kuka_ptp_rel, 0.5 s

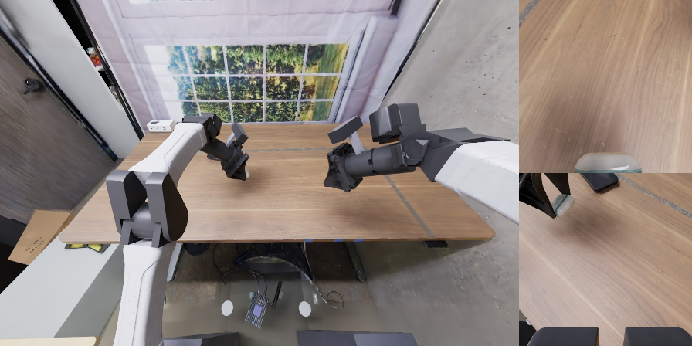R joints 5 89 78 -40 -26 -26, 377 -158 188, 52 48 -71, 66 -75 -3, 0. L joints -7 143 139 -67 42 56, 516 104 96, 16 -69 -71, -95 -31 9, 59. Camera 87 37 547, 69 -1 -72, -2 -100 -1

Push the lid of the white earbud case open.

R: PTP_REL {A1 -0.31, A2 7.97, A3 3.13, A4 -1.18, A5 -15.24, A6 -15.67}
L: PTP_REL {A1 -1.82, A2 -3.80, A3 -12.89, A4 0.99, A5 13.11, A6 15.31}
L: GRIP(17.5)
